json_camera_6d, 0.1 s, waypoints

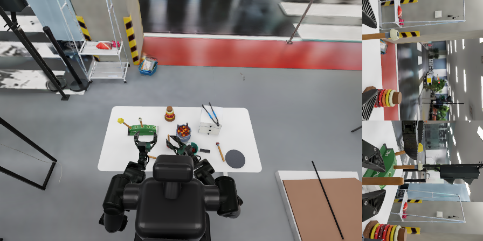R -89 126 1359, -70 -60 38, 71 -57 41, 33. L -241 62 1344, 1 -81 59, 100 4 4, 96. Camera 1339, 2 -55 -83
{"right": {"position": [-0.089, 0.126, 1.359], "rotation": [0.027, -0.556, -0.831, 0.710, -0.574, 0.408], "gripper": 0.033}, "left": {"position": [-0.241, 0.062, 1.344], "rotation": [0.055, -0.584, -0.810, 0.998, 0.040, 0.039], "gripper": 0.096}}

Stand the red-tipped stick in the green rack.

{"right": {"position": [-0.089, 0.126, 1.359], "rotation": [0.022, -0.551, -0.834, 0.718, -0.572, 0.397], "gripper": 0.000}, "left": {"position": [-0.241, 0.062, 1.344], "rotation": [0.055, -0.584, -0.810, 0.998, 0.040, 0.039], "gripper": 0.096}}
